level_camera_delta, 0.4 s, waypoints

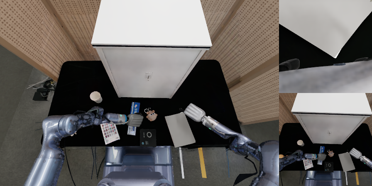R 331 810 178, 2 100 -1, -74 2 67, 91, tips -12 81 134, -17 156 142, -21 85 84, -35 80 71, -51 87 61. L -42 864 159, -20 90 37, 95 27 -14, 70, tips -17 92 127, -10 148 138, 6 84 83, 22 84 71, 39 90 64. Camera 891, 0 93 38, 100 0 0

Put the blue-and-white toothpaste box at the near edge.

R500500500500500500505i500500500 L499499500500500500462t500506493i501493500
